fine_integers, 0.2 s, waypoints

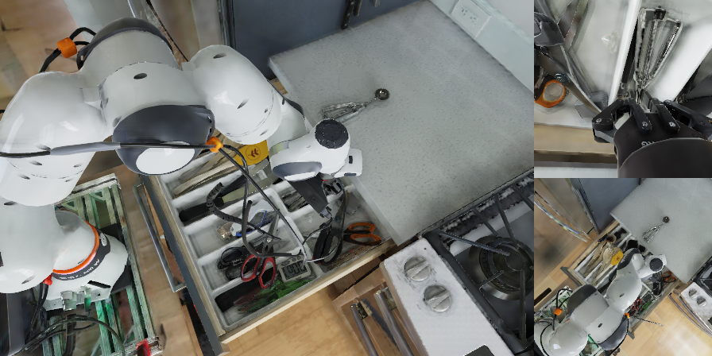R 630 1 -138, 14 10 -98, -30 95 5, 27. Camera 299 -345 783, 18 41 -89, 92 -39 1
63010,105,-13795,-4473,29462,1193,2675

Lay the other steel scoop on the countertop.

62969,67,-13798,-4484,29518,1127,0
